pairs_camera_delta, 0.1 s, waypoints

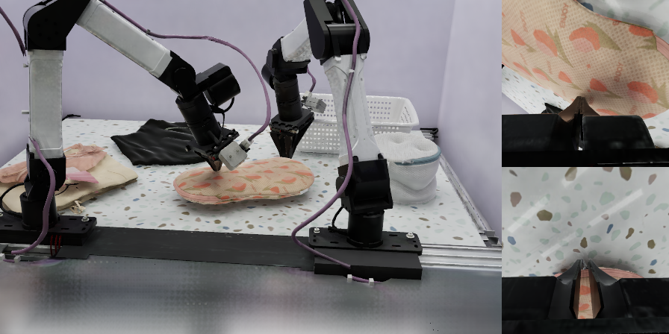R 91 -27 1416, 18 82 55, 78 22 -58, 13. L -74 0 1274, 36 76 53, -70 60 -38, 0. Camera 547, 1 -93 -37

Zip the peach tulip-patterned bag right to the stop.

R: position x=+0 y=+1 z=+4 rotation rx=+0.6 ry=+0.2 rz=+0.3 grip=-3 | L: position x=-17 y=+15 z=-4 rotation rx=-2.8 ry=-1.4 rz=+4.7
